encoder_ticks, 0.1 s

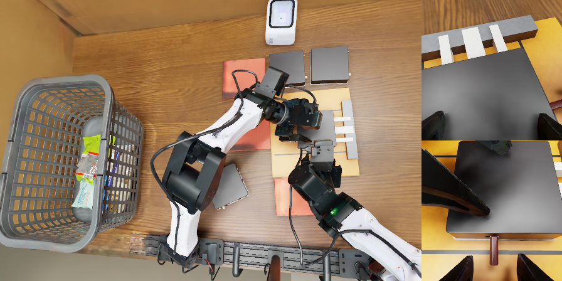R joints 45 84 25 2 28 35, 270 -101 45, 70 2 -71, 3 -100 1, 34. L joints -29 131 90 -31 47 66, 354 -90 48, -18 -75 -64, -97 23 1, 69. Camera 145 -11 858, 21 24 -95, 4 -97 -24
2555,3000,2327,2074,2372,2451,34,1719,3541,3072,1691,2582,2803,69

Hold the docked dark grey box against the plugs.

2551,3040,2311,2127,2372,2454,28,1713,3554,3070,1685,2556,2797,68
